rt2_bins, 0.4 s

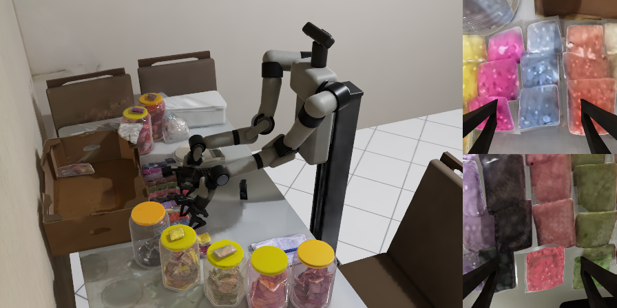R 523 -117 22, 31 -2 -95, -9 -100 -1, 88. L 558 87 22, 62 5 -79, 8 -100 0, 88. Camera 858 1512 1342, -27 -78 -56, -95 33 0

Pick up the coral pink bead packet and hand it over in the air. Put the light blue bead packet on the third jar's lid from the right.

0 129 129 135 128 128 128 3 129 128 135 128 128 128 1
